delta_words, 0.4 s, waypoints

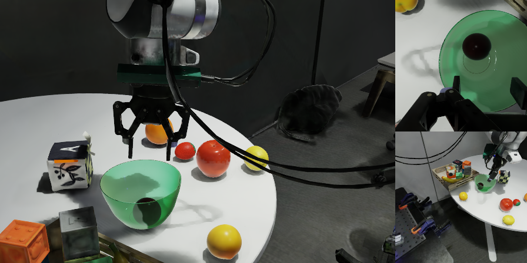R -90 454 804, -7 97 -25, -100 -9 -4, 66. Camera 576, 0 45 89, 100 0 0

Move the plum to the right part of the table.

R left 7 down 2 near 27 tipnear 4 cw 5 close 1
